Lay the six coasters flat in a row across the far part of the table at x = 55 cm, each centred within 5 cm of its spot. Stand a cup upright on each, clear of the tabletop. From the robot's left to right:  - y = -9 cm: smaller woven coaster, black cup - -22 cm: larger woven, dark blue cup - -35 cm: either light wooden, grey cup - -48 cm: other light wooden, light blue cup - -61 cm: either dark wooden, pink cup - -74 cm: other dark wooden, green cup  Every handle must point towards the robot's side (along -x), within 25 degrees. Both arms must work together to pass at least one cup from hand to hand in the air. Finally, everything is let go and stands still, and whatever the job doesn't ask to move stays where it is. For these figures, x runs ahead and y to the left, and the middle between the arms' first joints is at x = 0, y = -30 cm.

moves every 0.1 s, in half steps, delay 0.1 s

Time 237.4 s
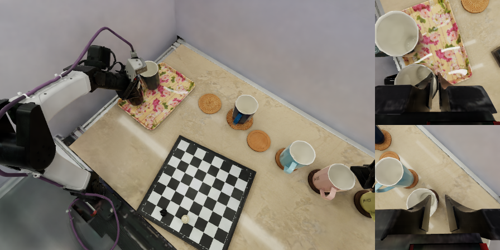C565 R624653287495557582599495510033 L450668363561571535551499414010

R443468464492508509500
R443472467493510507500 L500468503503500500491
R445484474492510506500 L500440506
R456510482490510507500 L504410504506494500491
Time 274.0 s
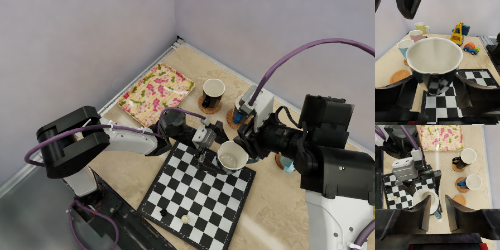C565 R527625300442559556565493575033 L527651290588500452452501412078

R493578501492492506500
R494552509499494504500
R496542510504494504500
R496522507506494503500
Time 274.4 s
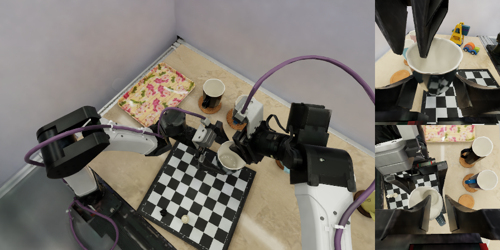C565 R527636299441562551564498577033 L527651290588500452452501412078

R496520504506496503500
R494512503507496504500
R494516500504496504500
R494516500504496504500
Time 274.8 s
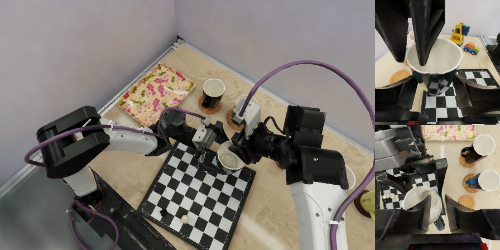C565 R527639300440562551564498577033 L527651290588500452452501412078

R494514500504496504500
R494512500504496504500
R494506497504496504500
R494500497504496504500
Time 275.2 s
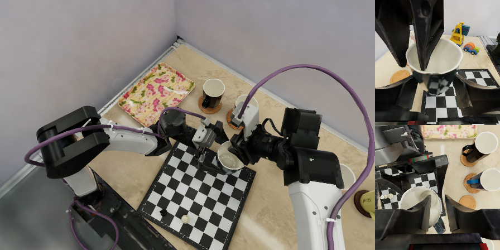C565 R527641300441562551564497577033 L527651290588500452452501412078

R494498497504496504500
R494498497504496504500
R493498496504496504500
R494498494
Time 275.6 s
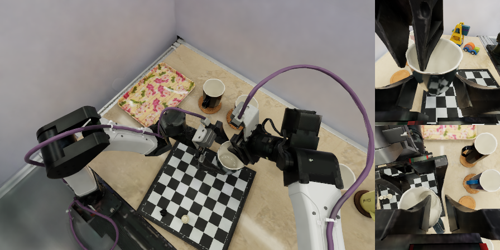C565 R527642300440561552563497577033 L527651290588500452452501412078

R496498499
R497498500501498501466
R499502501500500500466
R500504500497500500478
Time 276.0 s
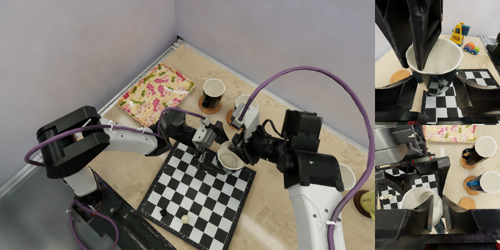C565 R527641300438559552562496578011 L526651290587500451451502413078

R500504500497502500489
R503504500497502500489
R500504500497502500489
R503504500
R500504500
R503504500
R501504501
R503504500
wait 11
L501500501499498501514
L501500501499498501511
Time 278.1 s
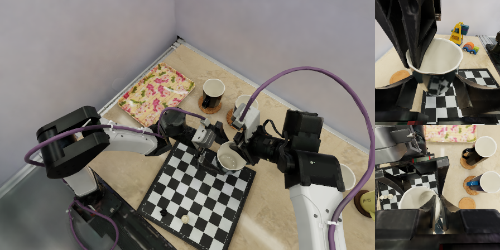C565 R527641300438559552562497578011 L526651290587500451451501413078

L501500501499498501510
R497498503 L499506496
R494496503 L497510494
R494496503 L496512493503506503500
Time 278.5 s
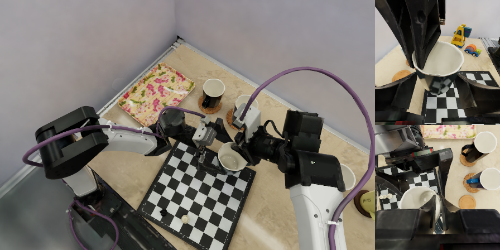C565 R528642300440561552564497577010 L527650291589499454454500411088

R494496503 L497510494
R494494503503496503490 L497510494
R493492501504496501490 L497510494
R493490501504496501490 L497508494
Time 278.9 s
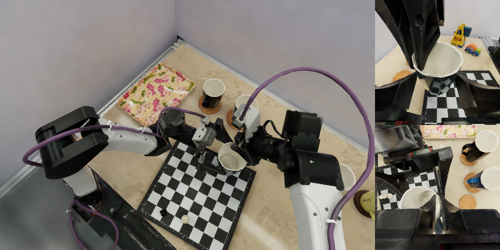C565 R528643300440562551564498577010 L527650291589499454454501411088

R494488500504496501490 L497508494
R494488500504496501490 L472506509
R496488501504496501490 L447504526
R496490501 L424504538
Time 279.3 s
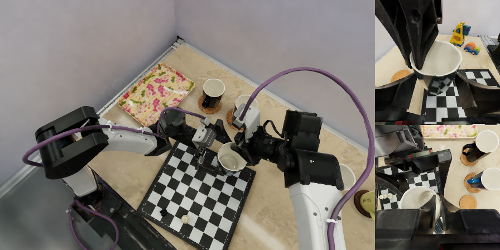C565 R528642300440561551563498577010 L525651291588500452452501412088

R496494501 L410504543
L428504525
L431494516500498503500
L428484516501490504500
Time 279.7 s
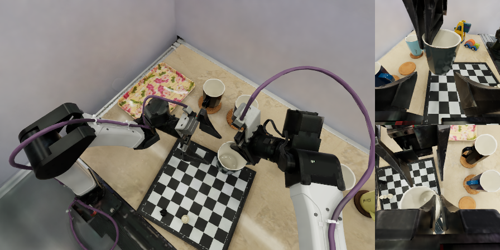C565 R527641300439560552563497578010 L514650300589500455455501411088

L429482518503486506500
R510492504501512501490 L435472521502474510500
R520484511503526500490 L445476516497466517500
R533474518506542500490 L458486509493462521500
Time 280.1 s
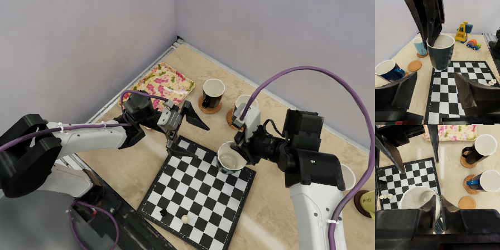C565 R527641301439560552564497577010 L504641302593501463463507408088

R545464519507554499490 L468492516490460521500
R557450522511562497490 L482522519488468521500
R564436526516568496490 L493544518485478521500
R568440527516572496490 L499548516486484517500
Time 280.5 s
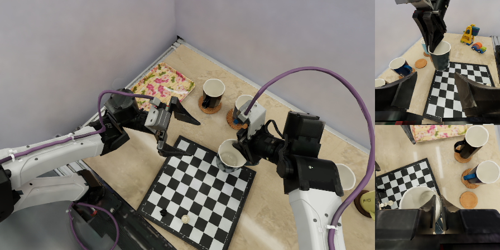C565 R531640302450560563578499563010 L500635302597505475475507403088

R571448527511574497490 L500538514489490511500
R572454526508574497490 L500530511492492509500
R572456526508576497490 L500528508493494507500
R572454523511576497490 L500526506493494507500
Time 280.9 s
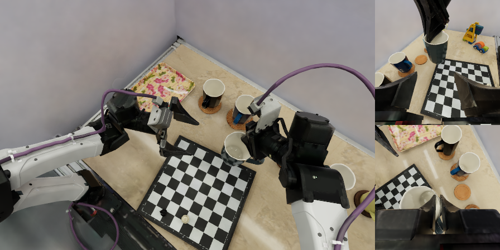C565 R537638305469560573592500539010 L500637303597507478478504403088

R570448520513576496490 L500524503494496506500
R567442520516576496490 L499514501496498504500
R567436520516576496490 L500504500
R570434520518576496490
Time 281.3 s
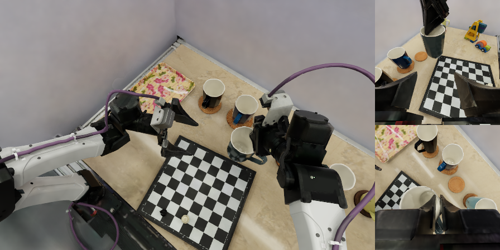C565 R544638307490563577599500512010 L500640304598509480480501402088

R574428525521578496490
R577438525520578494490
R577450525518578496490
R574474525513578496490
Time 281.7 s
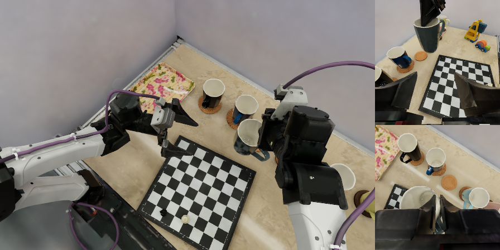C565 R550631309512560579599500485010 L500640304598509480480501402088

R574498522508580497490
R574518519506580497490
R574524513506580497490
R575524512508580494490
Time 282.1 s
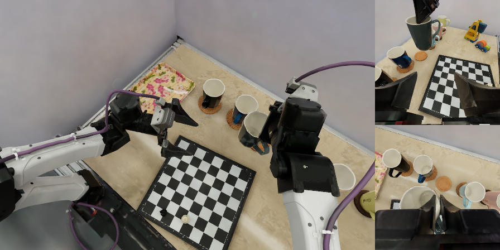C565 R556636313532562572591500459010 L500640304598509480480501402088

R578522512511582494490
R576526510511582491490
R575532509511582491490
R571540502508578489490
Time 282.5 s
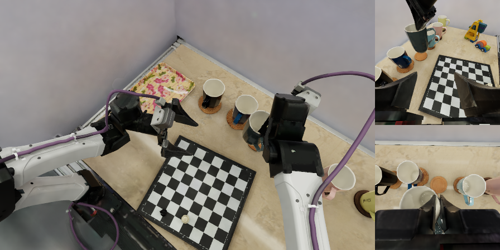C565 R562644315550564559576501435010 L500640304598509480480501402088

R565542496507570487490
R559534491505562486490
R551516491507552484490
R545502491508544483490
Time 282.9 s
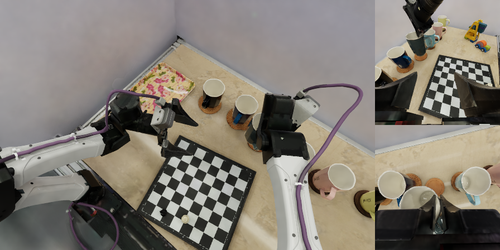C565 R566655316560567545560500420010 L500640304598509480480501402088

R542496491508536480490
R539494491508532480490
R538496492507530479490
R538500492505528480490
